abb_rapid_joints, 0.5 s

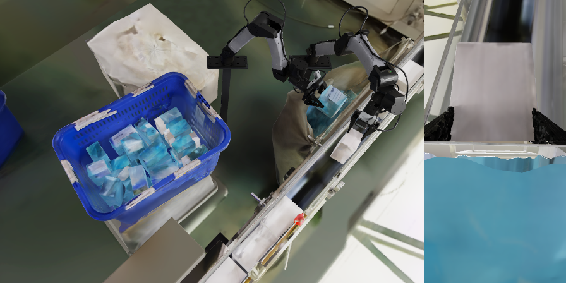R joints 54 119 53 65 8 1, 342 202 69, 71 71 -2, 71 -71 0, 66. L joints 13 131 137 -64 32 40, 553 258 145, 56 -41 -72, -59 -81 0, 54. Camera 1169 -313 1303, -46 1 -89, 1 100 0
T_ROB_R: MoveAbsJ [53.8,119.0,52.6,65.3,8.2,0.7], vmax, fine, tool0;
T_ROB_R: g_MoveTo 66.2;
T_ROB_L: MoveAbsJ [13.3,131.5,137.4,-63.6,31.9,39.7], vmax, fine, tool0;
T_ROB_L: g_MoveTo 54.0;

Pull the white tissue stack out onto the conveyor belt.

T_ROB_R: g_MoveTo 82.2;
T_ROB_L: MoveAbsJ [13.3,131.6,137.4,-63.8,32.4,39.4], vmax, fine, tool0;
T_ROB_L: g_MoveTo 69.3;
